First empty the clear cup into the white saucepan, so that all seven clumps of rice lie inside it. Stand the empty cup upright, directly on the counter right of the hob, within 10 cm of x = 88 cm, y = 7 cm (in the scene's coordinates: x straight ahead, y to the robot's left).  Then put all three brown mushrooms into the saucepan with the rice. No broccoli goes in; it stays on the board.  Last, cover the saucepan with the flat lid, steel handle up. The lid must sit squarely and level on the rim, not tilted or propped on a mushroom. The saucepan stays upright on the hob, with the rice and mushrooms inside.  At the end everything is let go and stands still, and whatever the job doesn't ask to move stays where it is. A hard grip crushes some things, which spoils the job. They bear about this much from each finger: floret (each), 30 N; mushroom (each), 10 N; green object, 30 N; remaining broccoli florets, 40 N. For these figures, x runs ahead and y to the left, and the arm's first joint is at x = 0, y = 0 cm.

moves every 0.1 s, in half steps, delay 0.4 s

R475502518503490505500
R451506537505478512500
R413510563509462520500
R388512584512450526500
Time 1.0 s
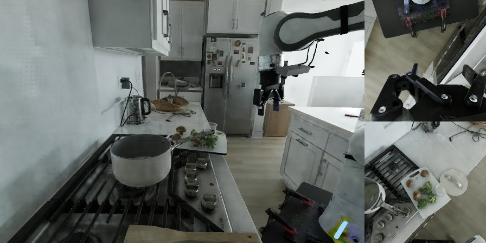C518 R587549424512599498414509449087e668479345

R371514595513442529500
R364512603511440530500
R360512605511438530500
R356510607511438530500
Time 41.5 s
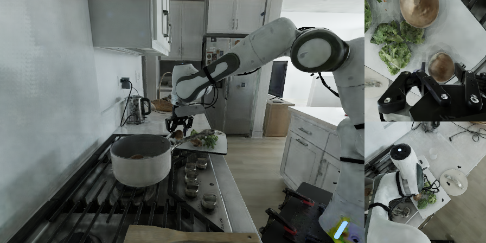C518 R498590463497599512411503454058e595489390

hold
hold
hold
hold
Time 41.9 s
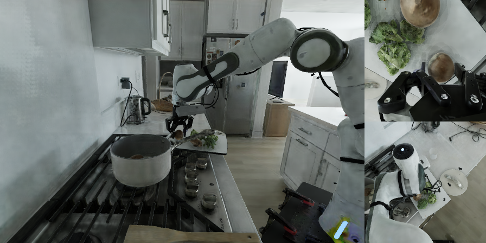C518 R498591463495599509412500453058e595489390

hold
hold
R503498500500500500491
R503498500500500500491
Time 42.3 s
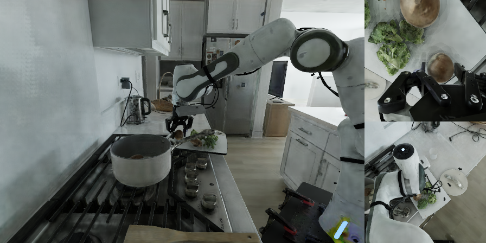C518 R498591463495599509412500453058e595489390

R503500500500500500492
hold
hold
hold
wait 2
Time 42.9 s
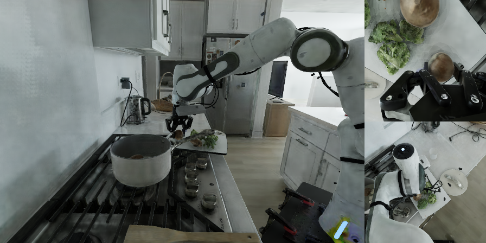C518 R498590463495599509412500453049e595489390

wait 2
R503476500
R500454500
R498416496
R499386492500498497500
R485374464501488496500
R469374440502478494500
R450402404502464494500
R434428380504456493500
R426450368504450493500
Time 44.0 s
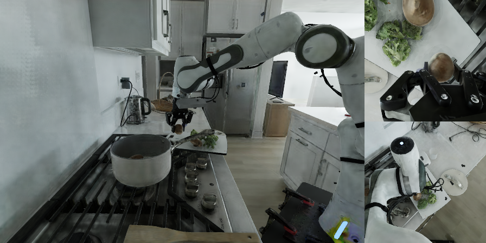C518 R497580462493599508412498452049e598487389

R423460368505448491500
R422462372505448491500
R421460376505448491500
R418462380506448492500
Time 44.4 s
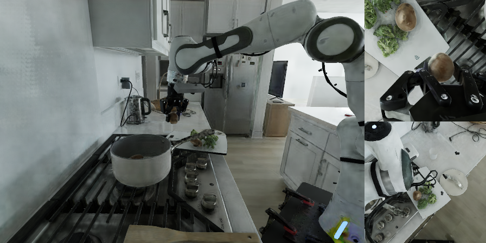C518 R490564447490599506422496437049e602484386

R414464381506448492500
R423474402506456492500
R432480422506464492500
R453492463508476494500
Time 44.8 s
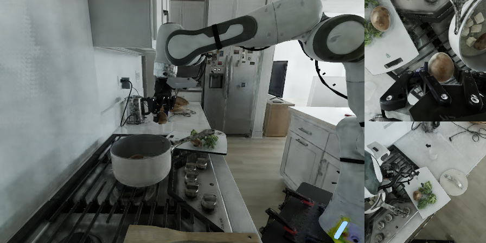C518 R479557424489599503442496419049e599485382

R468500492508488494500
R482506509507494495500
R487506513507498495500
R491506514505500494500
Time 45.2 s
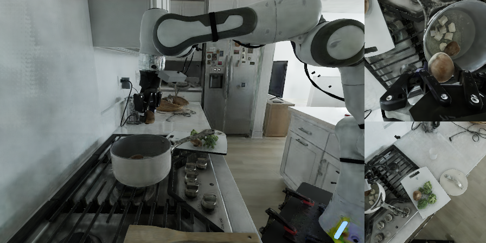C518 R469552407489599500462496408049e595488380

R493506512505500494500
R491504511505500497500
R488500508
R493496505
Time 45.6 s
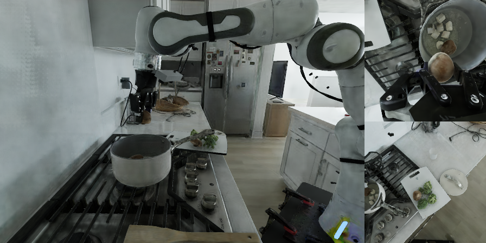C518 R467552405490599501465497406049e592490380

R496492502
R500494500
R503496500
hold
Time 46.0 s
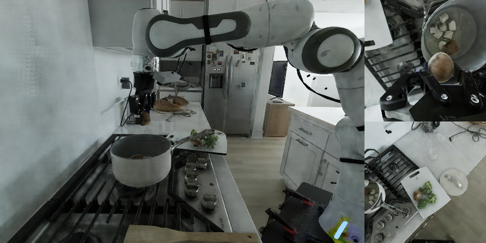C518 R466553406492600503466500406049e590492380

R504500498
R503502497
R503502497
R503502497
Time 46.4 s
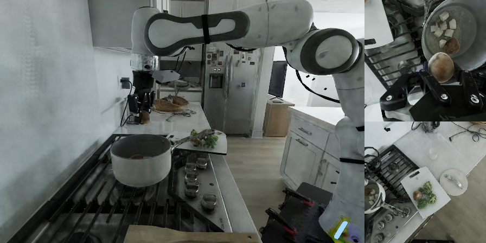C518 R466552407492600503466500406049e589492380

R503502497
R503502497
R503502497
R503500497
R503500497
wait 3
R503496500
R512498473498516499500
R521500447497530495500
R535508405494548492500
R549514376493562489500
R552546382495560488500
R551576399495552488500
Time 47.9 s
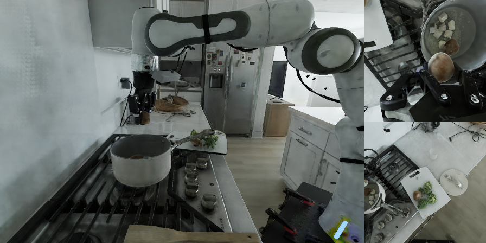C518 R467553405492600503462500408049e590491379

R536608444496534492500
R519630480498520496500
R509630502500510500500
R503622505
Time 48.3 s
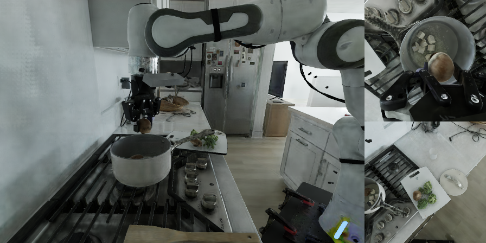C518 R472556388497600501438499422049e593489374

R497594503
R492570501
R488540498
R487518497
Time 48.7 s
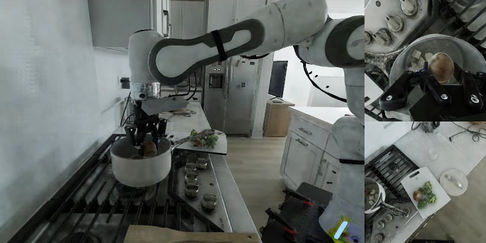C518 R476574383501600500429501429049e594488372

R485508496
R485504496
R485504496
R485504496
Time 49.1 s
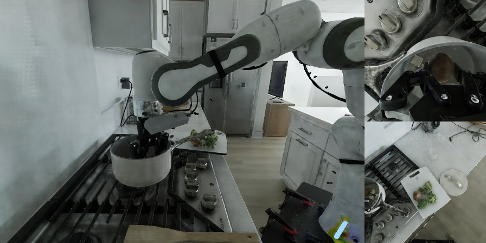C518 R477584383501600501429502430049e593488372

R487504497
R488504498
R492504501
R493502502
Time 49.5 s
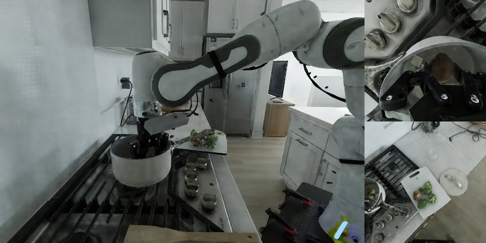C518 R477584383501600501429501430049e593489372

R495500503
R496498502
R497498500
hold
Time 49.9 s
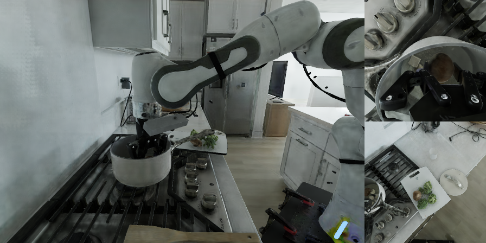C518 R476585383500600501429500430049e593489372

hold
hold
hold
hold
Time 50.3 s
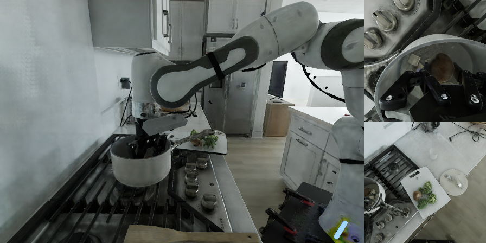C518 R475585383500600500429500430049e592489372

R503500500498500499507
R503500500498500499507
R503500500498500499507
hold
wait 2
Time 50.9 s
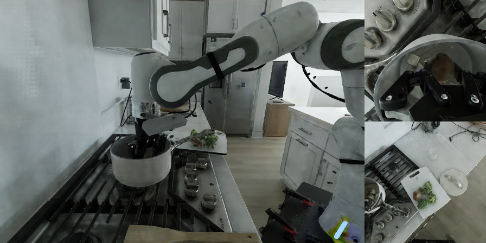C518 R475585383499600500429500430051e592489372

hold
hold
hold
hold
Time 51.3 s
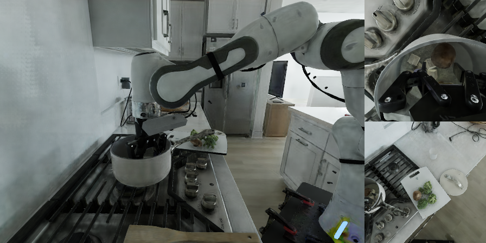C518 R475585383500600500428500430056e592489372

hold
R500468500
R500436500
R500386500
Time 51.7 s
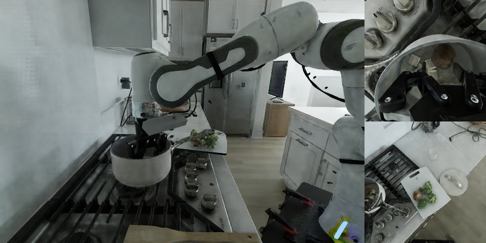C518 R475585383500600500428500430056e592489373

R502348501
R521340528503500503500
R536348556
R562404601506504505500
R580454635509506505500
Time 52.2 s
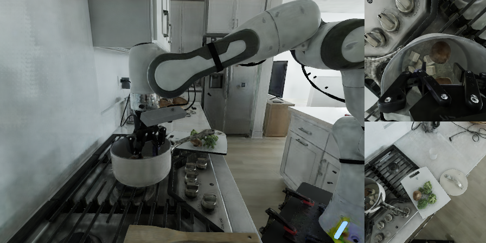C518 R475576383501600499428500430056e593489373

R597498652510506503500
R609520654510506503500
R612534643510504506500
R616538633511502509500
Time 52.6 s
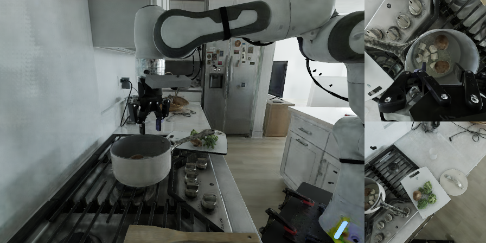C518 R478555390498600499427498432056e599484375

R620544621511502509500
R624550614509500508500
R626554608509500508500
R627558604509500508500
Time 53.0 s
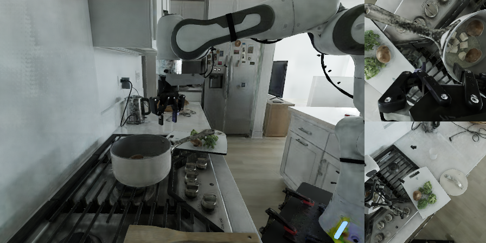C518 R491557414498600502424500435056e608480380

R611550585509500508500
R594542565508498506500
R561524536505496507500
R537512512506496505500
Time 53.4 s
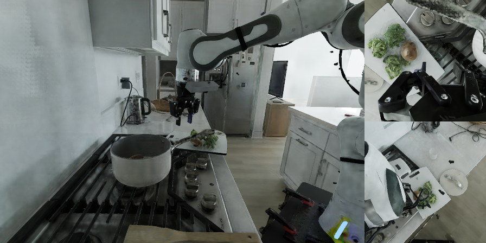C518 R506564433497600505422500438056e617476382

R520504501506496505500
R513500497506496505500
R510500498506496505500
R510500498506496505500
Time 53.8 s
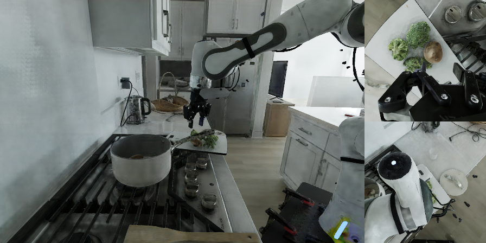C518 R518570444496600506421500439056e623474384

R511500496505496504500
R509500495
R505500497
hold
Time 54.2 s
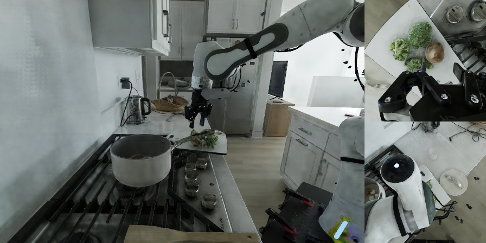C518 R519570444495600507421500439056e624474383

hold
R497502503
R497502503
R497502503
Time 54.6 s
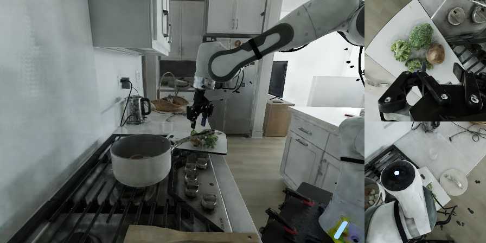C518 R520570443493599508422500438056e627473383

R497502503
R496500502
R496500502
R496500502
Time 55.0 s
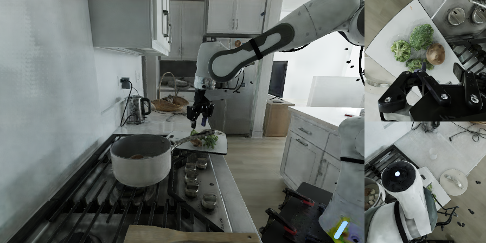C518 R520570443493599508422499438056e627473383

R493526505501502498508
R494550508501504498508
R492578509501506498507
R492598509498508499500
R492596509498508499500
R494588508497508500500
R493566505496508502500
R496548502497508503500
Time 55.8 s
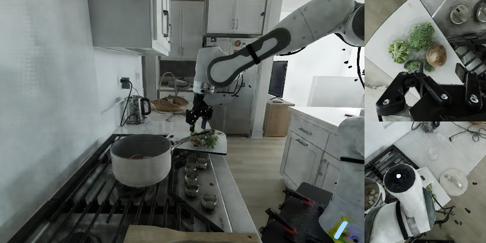C518 R520576444493599509422500438064e624474383

R497526500497508503500
R498512499497508503500
R500504497495508503500
R500502497495508503500
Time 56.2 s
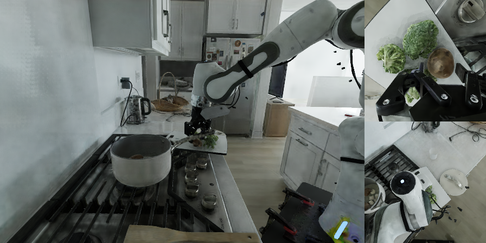C518 R519589445495599510422502438064e618476385

R501502498495508503500
R501502498496508502500
R501502498496506502500
R498502496
